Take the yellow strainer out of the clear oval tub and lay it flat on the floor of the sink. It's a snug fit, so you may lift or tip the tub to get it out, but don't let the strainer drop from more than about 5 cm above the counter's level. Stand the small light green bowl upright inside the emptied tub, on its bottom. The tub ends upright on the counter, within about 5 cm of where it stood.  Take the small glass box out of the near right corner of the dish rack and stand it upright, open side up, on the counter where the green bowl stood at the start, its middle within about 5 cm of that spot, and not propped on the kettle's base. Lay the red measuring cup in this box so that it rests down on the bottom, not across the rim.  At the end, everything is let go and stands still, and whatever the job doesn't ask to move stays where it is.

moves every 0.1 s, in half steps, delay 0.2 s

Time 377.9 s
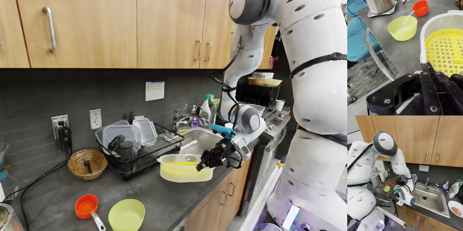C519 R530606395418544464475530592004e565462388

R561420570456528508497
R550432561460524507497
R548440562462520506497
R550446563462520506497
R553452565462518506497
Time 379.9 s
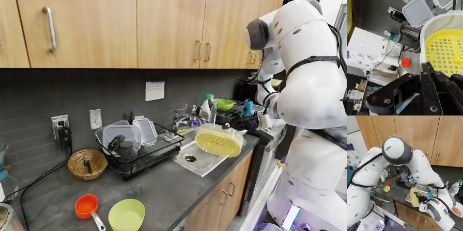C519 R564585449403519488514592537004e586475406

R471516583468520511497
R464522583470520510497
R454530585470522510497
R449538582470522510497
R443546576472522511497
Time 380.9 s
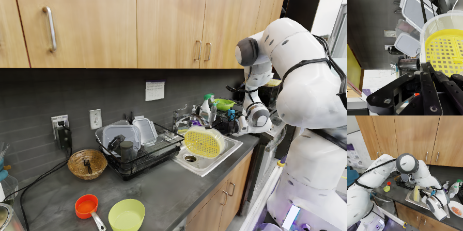C519 R546599473401512504512599501004e582491415

R467568572480524517497
R478570575479524520497
R498568583477524520497
R513568589476522523497
R527560594472522522497
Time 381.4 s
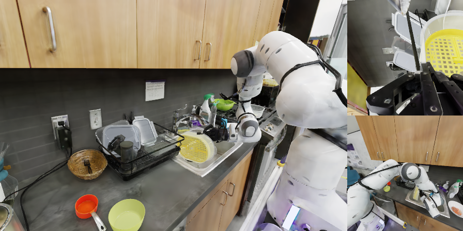C519 R538612482401507514505599488004e583503419

R535554600470522523497
R535544600463520523497
R532532597461518523497
R524520578466514520497
R515510571466512518497
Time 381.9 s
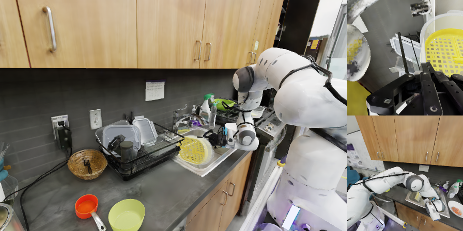C519 R543622496403501524494595468004e588518422

R509504565464512518497
R504500558466512518497
R502496552467510515497
R502494544469510514497
R503492541471510514497
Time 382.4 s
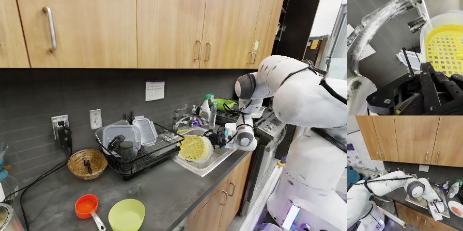C519 R544624505404501527486585450004e591524422

R502490539473510513496
R504492532480510511497
R503492528480510511497
R501492529478510511496e521500499
R502492527482510510497e523498499
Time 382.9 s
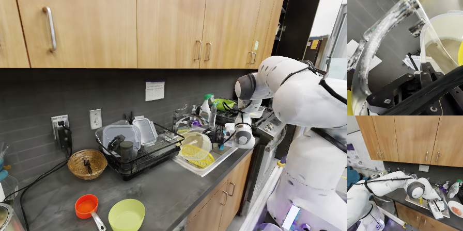C519 R543623509404502528483576438004e592525422

R505490522488508508497
R506490513492506507497
R507492508495504504497
R506492506495502504497
R506492506
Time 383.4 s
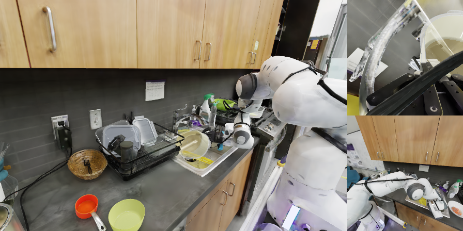C519 R543623511405501531479572434004e593525422

R506494504
R505496503
hold
hold
hold
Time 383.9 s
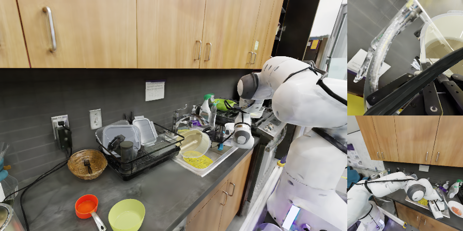C519 R544622512405500532477570432004e594525422

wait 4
R504502492511500496497
R508506487522500495497
R510510473535498492497
R515512461547496489497
R511510446553494489497
R508504434556492490497
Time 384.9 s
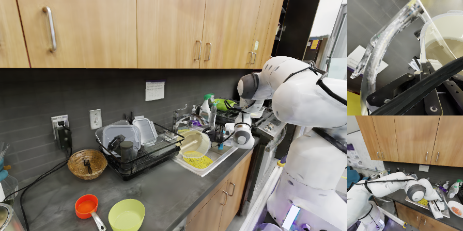C519 R544623511405500531481578441004e594525422

R498492423555492488497
R487480416554490486497
R479462410550488486497e487424498
R472446408545486483497e479404494
R474430410537486484497
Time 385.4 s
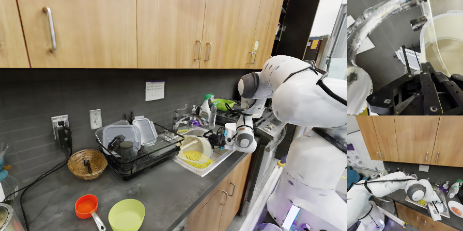C519 R543624500403498525490594468004e594521422

R477420413533486485497
R493414414528486484497
R508412417527486485497
R529412423525486485497
R542412429523486486497
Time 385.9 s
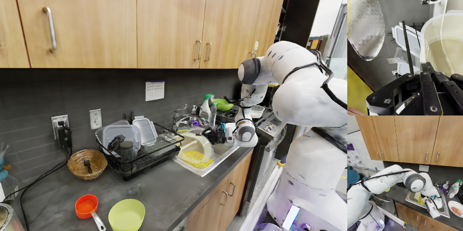C519 R539613487401504515502599486004e592506420

R554414434522486489497
R558416439520486491497
R560420440522486495497
R560424440523486494497
R558430434525486498497
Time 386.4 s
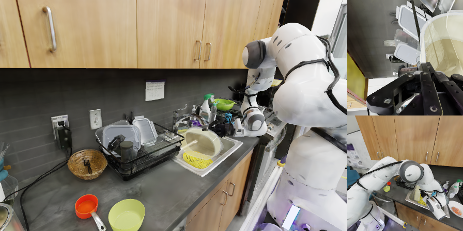C519 R548600477401511505511599498004e592491415

R558434432527486499497
R553438425530486501497
R551442420532486502497
R543446412535484503497
R534450406537484504497
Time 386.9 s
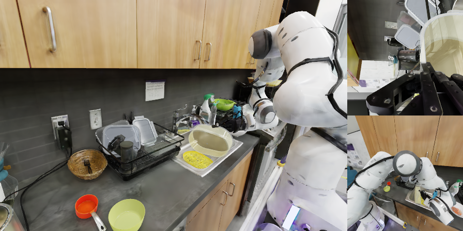C519 R559591465401515495515598514004e594482410

R524456420534488506497
R512462416536488507497
R504466410538488506497
R498470412538488506497
R487474410538488506497
